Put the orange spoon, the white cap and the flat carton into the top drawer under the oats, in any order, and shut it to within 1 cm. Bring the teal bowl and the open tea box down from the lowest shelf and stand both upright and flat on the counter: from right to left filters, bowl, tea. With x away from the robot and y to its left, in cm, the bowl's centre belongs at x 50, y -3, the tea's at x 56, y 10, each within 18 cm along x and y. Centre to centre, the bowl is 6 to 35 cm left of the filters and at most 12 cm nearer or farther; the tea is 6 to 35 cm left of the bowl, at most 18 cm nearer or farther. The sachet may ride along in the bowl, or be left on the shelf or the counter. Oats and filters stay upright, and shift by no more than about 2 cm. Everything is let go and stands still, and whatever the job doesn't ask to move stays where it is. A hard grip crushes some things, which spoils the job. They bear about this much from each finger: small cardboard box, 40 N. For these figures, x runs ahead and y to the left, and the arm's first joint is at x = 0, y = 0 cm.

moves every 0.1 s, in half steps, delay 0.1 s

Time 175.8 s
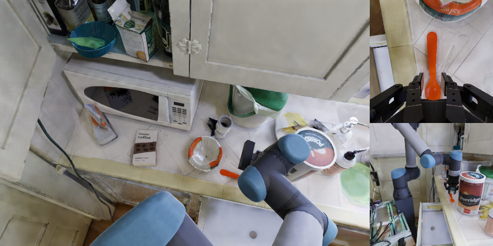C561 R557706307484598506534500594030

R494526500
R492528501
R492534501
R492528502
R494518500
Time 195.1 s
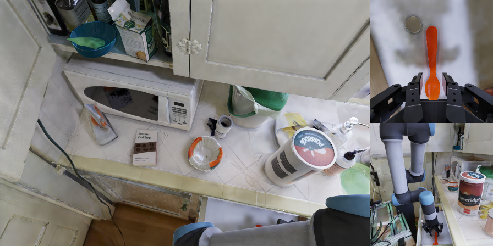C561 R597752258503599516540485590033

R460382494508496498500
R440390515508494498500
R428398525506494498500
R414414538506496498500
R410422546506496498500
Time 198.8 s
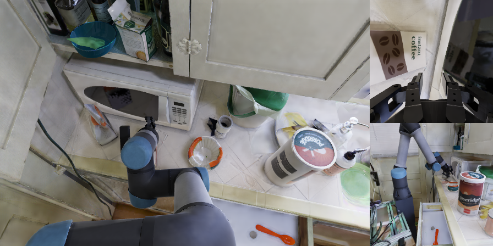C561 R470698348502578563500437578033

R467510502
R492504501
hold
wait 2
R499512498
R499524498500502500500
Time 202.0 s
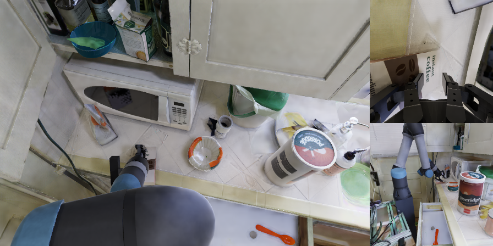C561 R463710328500576565501435576033

R500500466
R500500479
R501500489
R501476491502502499500
R500452487504502499500
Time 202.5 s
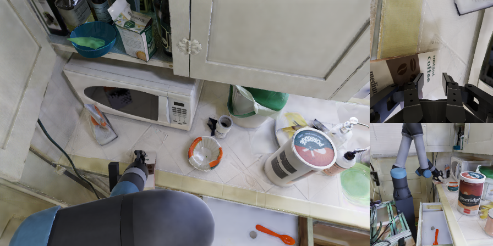C561 R463710323500576565501435576033

R500432454518504498537
R499430425529506499537
R501432399539508498537
R500432401539508498524
R501444413533508498511
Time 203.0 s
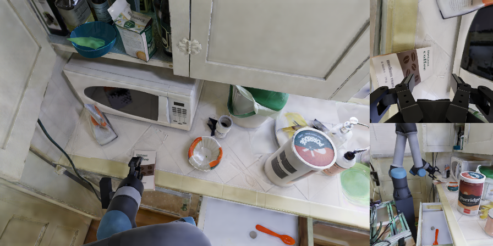C561 R463696310504563578503422563065

R500454429527506498500
R502474460515504500500
R500490481506500498500
hold
hold
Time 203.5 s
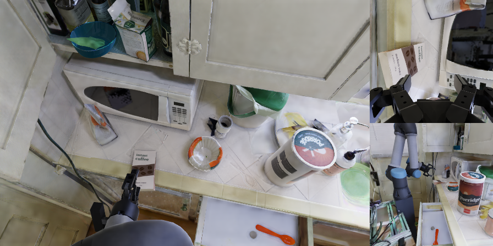C561 R463688299507550586504414550070

hold
hold
R500504500502502499500
R496516501504504499500
R491534499506506498500
R488552495508508499500
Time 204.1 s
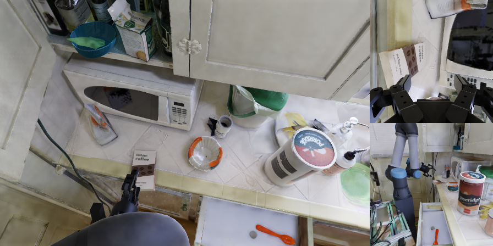C561 R463690299509549587504413549070

R489566487512510498500
R492576475514510498500
R499578465514510498500
R504572459513508500500
R509560462511506501500
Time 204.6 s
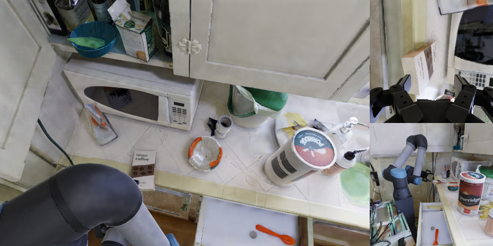C561 R461705294516541590506409540070

R508540472506504500500
R505520488
R499506498
R498500501
hold
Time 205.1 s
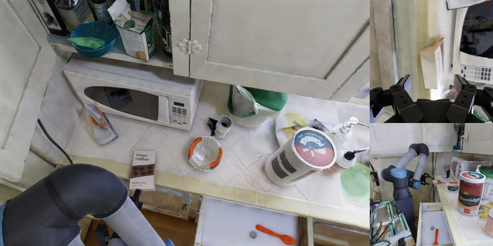C561 R463711290518537591507407537070

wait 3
R501506510
R503510522504500499500
R505514530
R505514530506500498500
R505512523
R506510525
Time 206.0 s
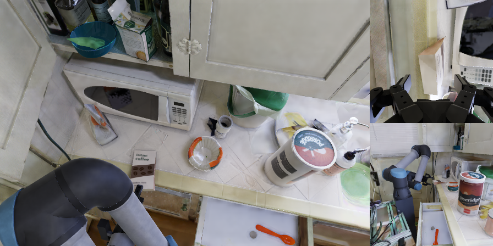C561 R463713295518535592507406534070

R507508527
R508510531
R508510531
R505508523
R504504513500502500460
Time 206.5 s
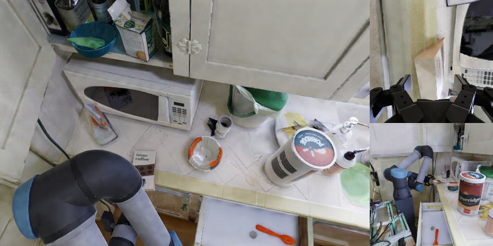C561 R465715301518534592507406534070

R501502504500502500460
R503500501502500499460
R501500502502500499460
R501500502500500500462
R500502500498500501470
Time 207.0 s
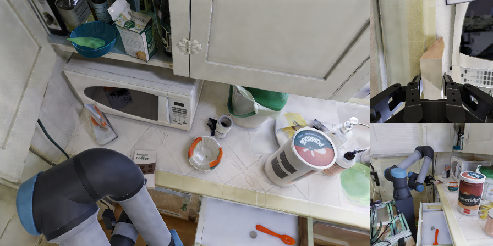C561 R465715302519533592507406533029

R500502500498500501473
R500504500500500500474
R500504500499500498474
R500504500499500498474
R500504500
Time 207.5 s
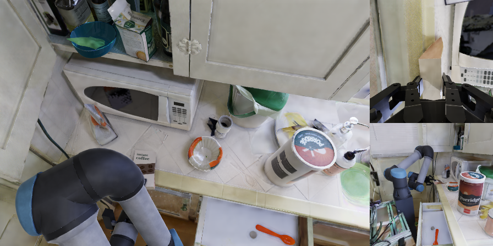C561 R465715302519533592507406532026

R500504500
R500504500
R499504498
R499474496497498499490
R499444496496498499490
R490414501480500504490
R482406510468500506490
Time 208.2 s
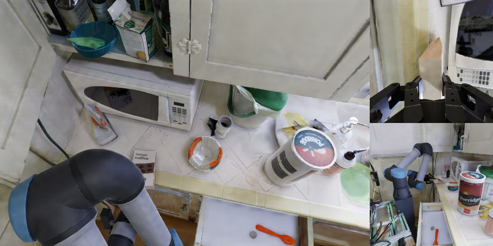C561 R464709302519535592507406535025

R483402512459498509490
R489406512458494507490
R514412506462486506490
R534414502465476503490
R563424492473466500490
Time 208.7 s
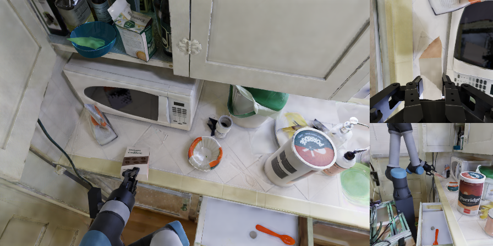C561 R463688304512562578508422561025

R572434489477462499490
R584440486483460499490
R586440485483460499490
R587442482485460499490
R589442482487458498490
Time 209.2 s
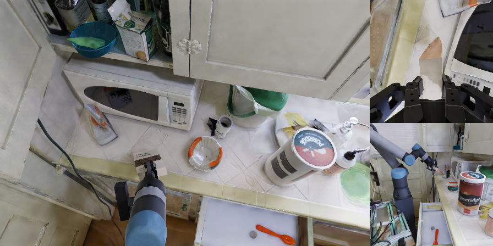C561 R480674301491575565487434574025

R592436479491456499490
R597432475494456500490
R598430471498458501490
R567450480501472502490
R568450476503472503490
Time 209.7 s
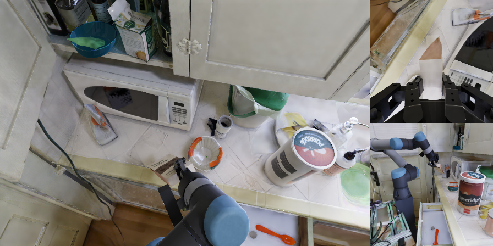C561 R500660296471579554463439570025

R576444469504468505490
R604424458508460506490
R602428459510460505490
R604430458508460506490
R604430456508458506490
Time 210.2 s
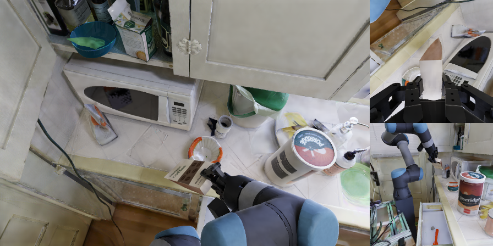C561 R518647288454575547449434555025

R604428456507458508490
R590438460508464506490
R578448468506470506490
R544472481503484503490
R521488493501494502490
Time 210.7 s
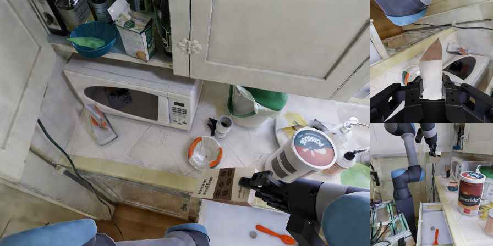C561 R538633279439571535439429536024

hold
hold
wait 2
R512512498
R541542497501496502490
R579588491501494504490
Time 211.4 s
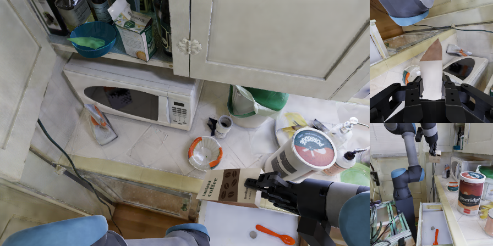C561 R541633279438570535439429535024

R610640483502490508490
R619682472501488508490
R611718460501486510490
R587738451504484511490
R556744444506486513490
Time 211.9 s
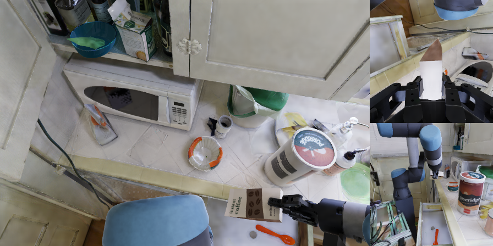C561 R564669273432567530440426529024

R522734445506486513490
R494710447506486513490
R475676454506488513490
R467632464505490509490
R474582477504494505490
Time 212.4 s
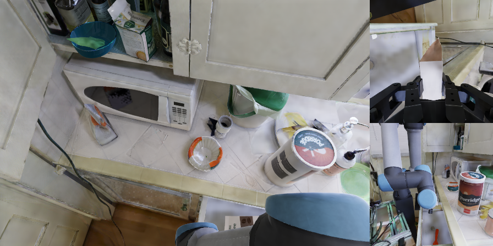C561 R567716262423559525445419519024

R486536490
R495508497
hold
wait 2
R499512503501502502490
R498524507
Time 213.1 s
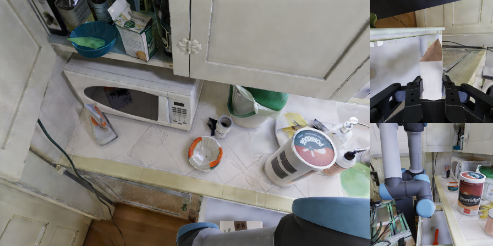C561 R564724260422557525445418517024

R497532509500504500490
R497532509500504500490
R497522505
R496524508
R497524509498504501490
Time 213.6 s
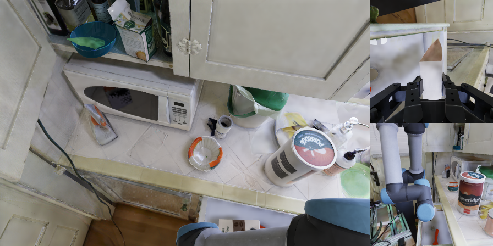C561 R564729262422557527446418518024

R495532512
R497532511500506500490
R495534512
R495532512500504500490
R495530512
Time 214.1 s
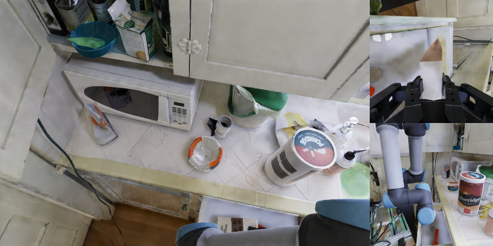C561 R563736264423557529446418520024

R494528514501504502490
R493526519501504502490
R494526521500506500490
R492526521
R492528521500504500490
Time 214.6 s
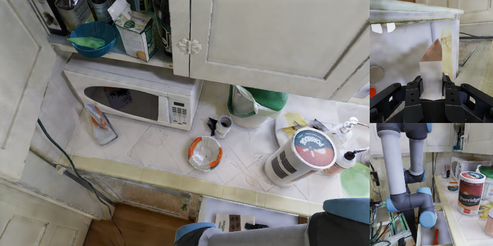C561 R563742267424557531447418522024

R492528521501504502490
R493526519
R494524521500504500490
R495522523500504500490
R493524525500506500490
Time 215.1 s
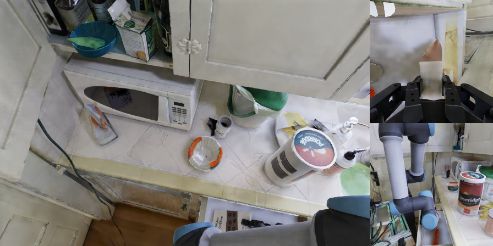C561 R561748272425557533448418523024

R492524526
R495516518
R497512509
R501510502
R500508500498502501540
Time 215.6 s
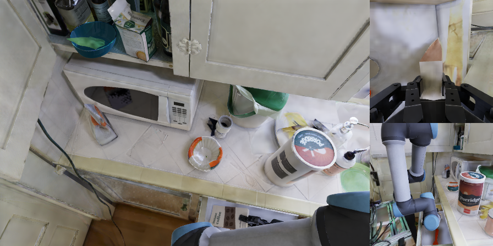C561 R560751275426557535448418524024

R501504502498502501540
R501500502500502500540
R501500502500500500539
R500500500500500500526
R500500500500500500513
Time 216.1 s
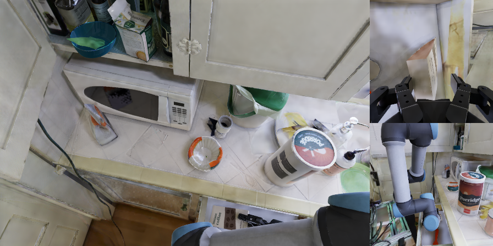C561 R560752276426557535449418525065

hold
hold
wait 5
R514482485
R529466472
R529436447503496491500
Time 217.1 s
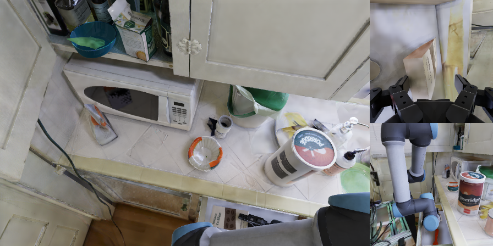C561 R561751274426557536449418525072

R519420435509492482500
R501408424513490475500
R492408423515494474500
R477412421517502474500
R472414421519510475500
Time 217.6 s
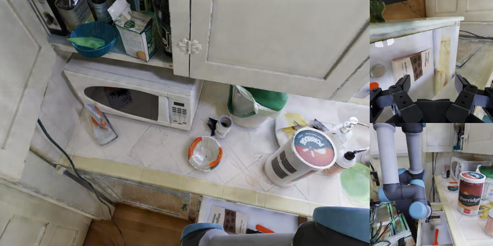C561 R562733259433564537437424516072

R464418421520516477460
R463420419520520477460
R465432431517520480460
R473444442513518483474
R486470469508510491490
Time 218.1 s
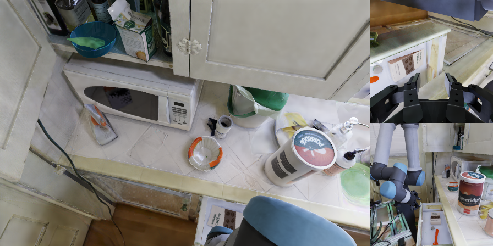C561 R555715243450567555427434514036

R495488485
hold
hold
hold
R499506498
R500522494
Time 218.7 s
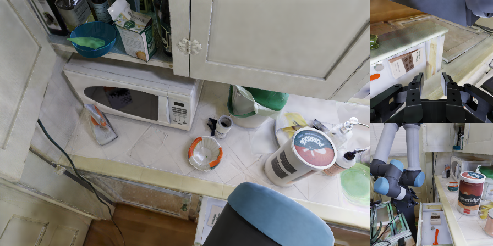C561 R553713240454567558425435515031

R500546487
R496570482
R489586480
R482592483
R475590489
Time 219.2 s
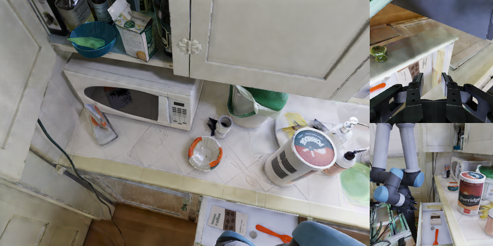C561 R553726236454568558425436515031

R471584495
R466574500
R467560502
R472542505
R482526504
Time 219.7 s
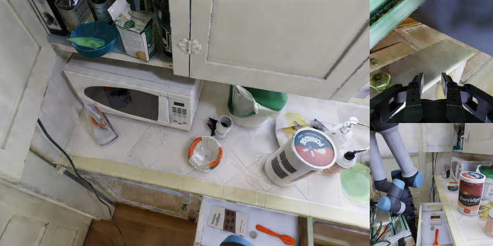C561 R546742235454567558425436515031

R490510503
R496504501
hold
hold
hold
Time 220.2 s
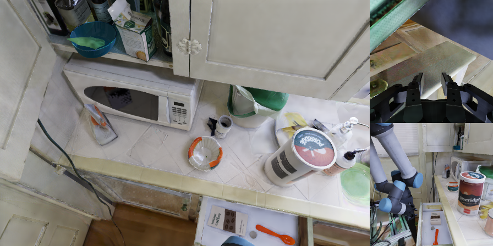C561 R545745236454567558425436515031

hold
R502500512
R504500524
R507500534502502499500
R507500535503502497500
R506500532
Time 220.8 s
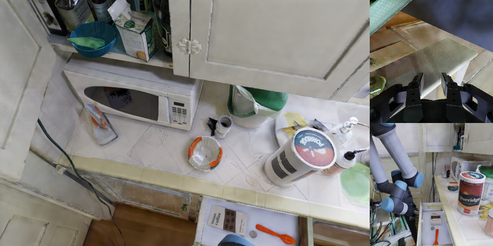C561 R546745240454567558425436515031

R504500532503502497500
R504500532
R505500536504504499500
R505500536
R505500536504504499500
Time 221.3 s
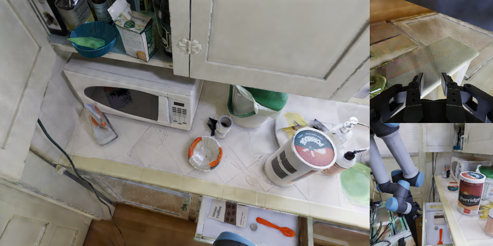C561 R547745246457567560424437515031

R505500536
R505500536504502499500
R504500530
R504500530503502497500
R504502530
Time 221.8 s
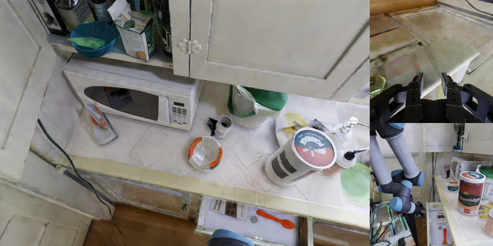C561 R548745254458566562423438515031

R505502536503504497500
R505500536
R507500535504504499500
R505500536504502499500
R507500535505504496500
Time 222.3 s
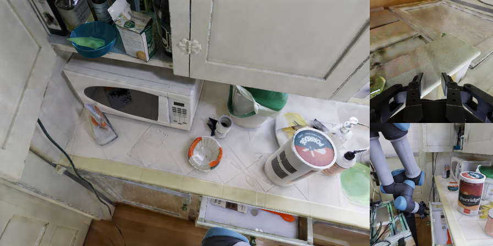C561 R550745261461566565423439516031

R505500530
R505500528
R504502530502502499500
R505502534504502499500
R507502535504504499500
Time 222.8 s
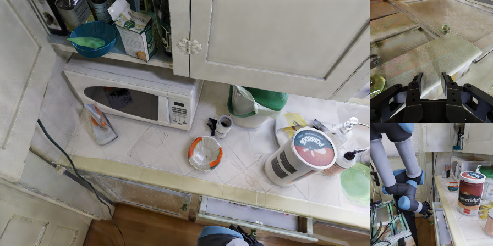C561 R551745268463565567422440516031

R507500535503502497500
R507500535503504497500
R507500535
R505500530504504499500
R505500530
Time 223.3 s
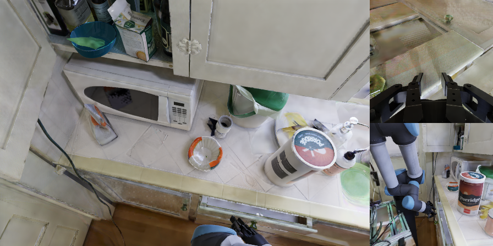C561 R552745275466564569421441516031

R505502530504502499500
R507502534503502497500
R505502534505504496500
R506500532
R504500524
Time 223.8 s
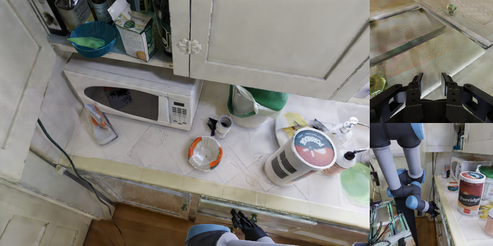C561 R553746282469563571420442516031

R503500516
R501500510
R502500506
R510480480
R519460456
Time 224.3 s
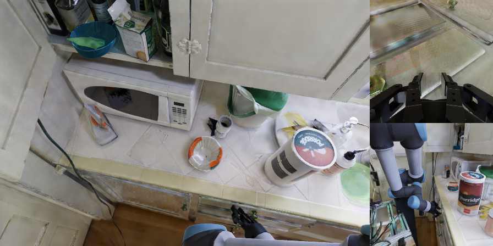C561 R554745284469563572420442516031

R517420448490504501500
R507396456480508504500
R489376478469514508500
R480374492465518509500
R464376512465520509500
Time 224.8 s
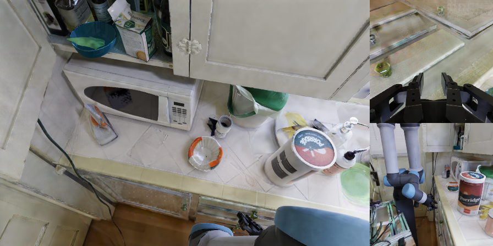C561 R555726276470570565424442528031

R459376517466518507500
R447386532472518505500
R441390540476518504500
R431402552480520502500
R428404557482518502500
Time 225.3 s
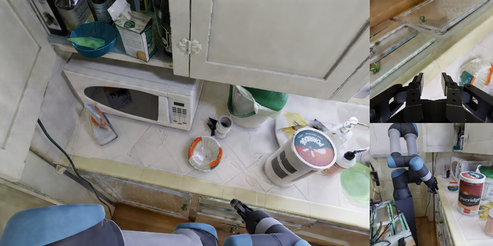C561 R544700281475582551433447552031

R423408561484518501500
R425406560485518500500
R425406560485518500500
R425406560485518500500
R425408560484518501500
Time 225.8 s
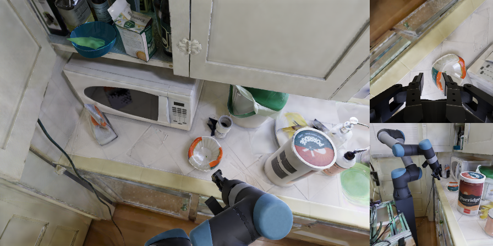C561 R527679294481588543442454567031

R423408561484518501500
R423408561484518503500
R423408561486518502500
R423408561486518502500
R421410561485518500500
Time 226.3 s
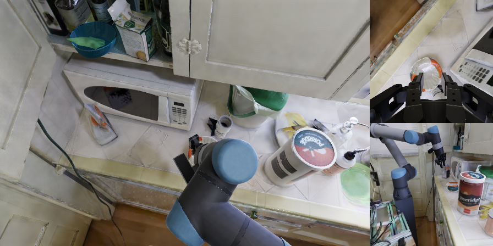C561 R510659308485593535453463580031

R417412561490518501500
R412414560492518502500
R410420559497516503500
R408424559499516503500
R404426560502516499500
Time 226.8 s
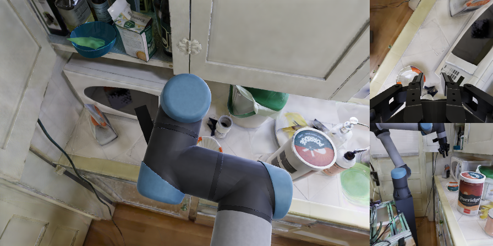C561 R491640321488595530465468588031

R404426560503516501500
R402426561503516501500
R403428559503516501500
R401426559504516501500
R403426559504516501500
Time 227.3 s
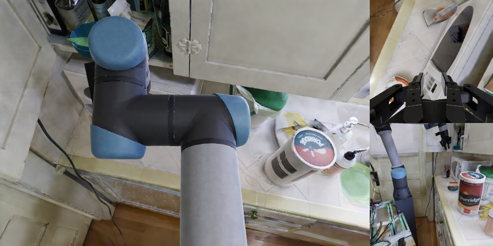C561 R470624335492594533476466591031

R414436553503514501500
R426448545501512502500
R457470524500506500500
R480486511
R497498499
